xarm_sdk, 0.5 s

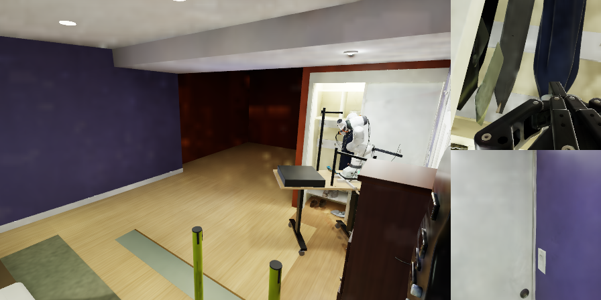R 539 -99 474, 59 -62 -53, 63 76 -18, 0. Camera -2634 1396 1067, 96 5 -26, 5 -100 0
arm.set_servo_cartesian([538.9, -99.2, 474.2, -160.7, 56.1, 156.5])
arm.set_gripper_position(1)

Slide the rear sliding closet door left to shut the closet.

arm.set_servo_cartesian([487.4, -118.1, 470.6, -120.8, 45.3, 195.0])
arm.set_gripper_position(0)
